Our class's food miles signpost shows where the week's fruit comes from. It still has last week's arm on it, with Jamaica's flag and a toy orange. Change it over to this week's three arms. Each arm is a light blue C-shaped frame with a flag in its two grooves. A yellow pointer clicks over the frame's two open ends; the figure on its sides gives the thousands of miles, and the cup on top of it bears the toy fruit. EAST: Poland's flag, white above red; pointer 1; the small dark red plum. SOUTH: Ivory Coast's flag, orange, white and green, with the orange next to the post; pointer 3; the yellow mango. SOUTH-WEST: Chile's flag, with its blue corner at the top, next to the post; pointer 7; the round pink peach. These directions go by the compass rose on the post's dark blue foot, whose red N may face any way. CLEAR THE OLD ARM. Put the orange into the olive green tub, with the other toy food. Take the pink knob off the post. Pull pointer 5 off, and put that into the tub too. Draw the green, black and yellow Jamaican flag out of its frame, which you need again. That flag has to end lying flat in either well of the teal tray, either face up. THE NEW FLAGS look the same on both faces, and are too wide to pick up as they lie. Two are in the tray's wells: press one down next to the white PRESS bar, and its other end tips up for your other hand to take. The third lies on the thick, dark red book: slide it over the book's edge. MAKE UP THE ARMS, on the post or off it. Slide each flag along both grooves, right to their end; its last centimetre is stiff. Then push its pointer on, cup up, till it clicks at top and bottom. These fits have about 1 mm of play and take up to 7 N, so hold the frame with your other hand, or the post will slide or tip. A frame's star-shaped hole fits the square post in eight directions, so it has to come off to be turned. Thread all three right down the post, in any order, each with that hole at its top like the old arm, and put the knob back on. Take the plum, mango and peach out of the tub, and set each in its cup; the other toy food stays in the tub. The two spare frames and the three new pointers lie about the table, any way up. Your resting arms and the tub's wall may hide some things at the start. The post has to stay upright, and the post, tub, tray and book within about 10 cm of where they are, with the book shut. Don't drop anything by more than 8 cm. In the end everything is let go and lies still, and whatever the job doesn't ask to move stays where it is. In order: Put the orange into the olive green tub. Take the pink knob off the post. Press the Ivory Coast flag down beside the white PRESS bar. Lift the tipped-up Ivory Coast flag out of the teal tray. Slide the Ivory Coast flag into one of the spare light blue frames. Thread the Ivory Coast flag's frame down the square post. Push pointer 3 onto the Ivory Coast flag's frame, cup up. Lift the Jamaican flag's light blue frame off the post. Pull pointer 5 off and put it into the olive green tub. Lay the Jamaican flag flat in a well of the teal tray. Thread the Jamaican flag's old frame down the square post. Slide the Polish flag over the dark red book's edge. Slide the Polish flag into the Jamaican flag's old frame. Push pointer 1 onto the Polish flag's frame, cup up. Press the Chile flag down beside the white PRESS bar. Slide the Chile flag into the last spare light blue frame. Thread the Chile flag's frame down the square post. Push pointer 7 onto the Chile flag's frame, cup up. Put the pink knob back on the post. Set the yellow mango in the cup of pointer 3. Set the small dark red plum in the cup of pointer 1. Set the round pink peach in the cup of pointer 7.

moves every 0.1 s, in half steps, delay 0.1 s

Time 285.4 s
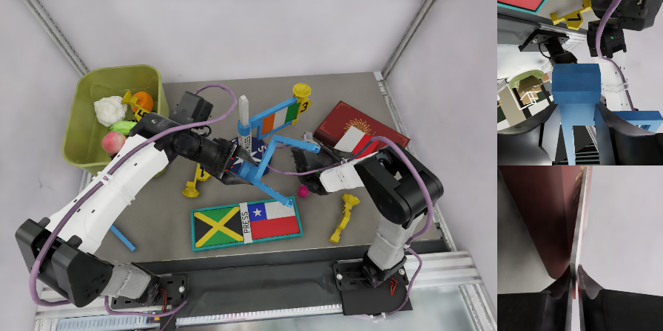C563 R580685355569525568515403520004 L504640316570571498546457577038

R450448504480466498500 L468518522505494512490
R434440503480458495500 L456524531507492517490
R420428498480450495500 L447528536508492521490
R418422494483446493497 L443528538510492523490
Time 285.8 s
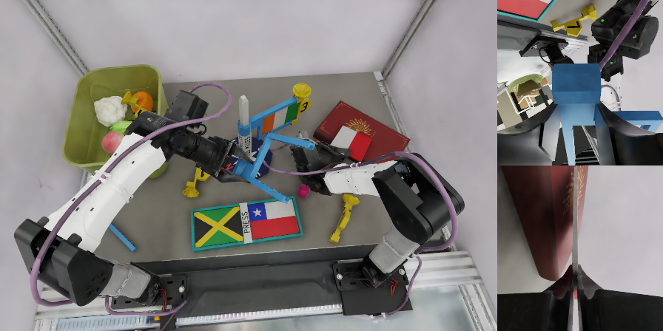C563 R572679355557532576512406531004 L499642320567574502545458579038

R423426486483446489497 L441524536510494523490
R425430480483444487497 L439518536512494523490
R428440472483444483497 L439514534512494523490
R428444471483442483497 L439514532510496523490
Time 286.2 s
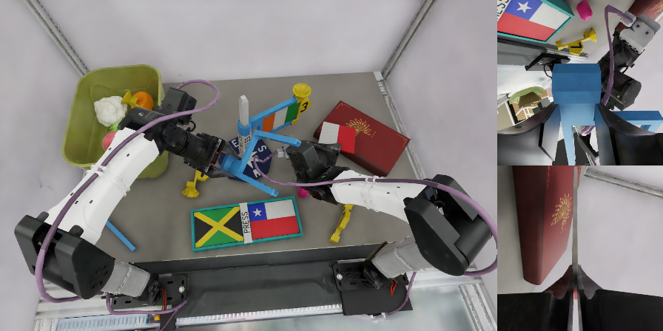C563 R561669352536537586501408539004 L491646325560580506544460580038

R428446467487442483497 L442514530510496523490
R428448467489442485497 L440516530508496523490
R425448462491440485497 L440514526508496523490
R423450462493440487497 L440512526508496521490
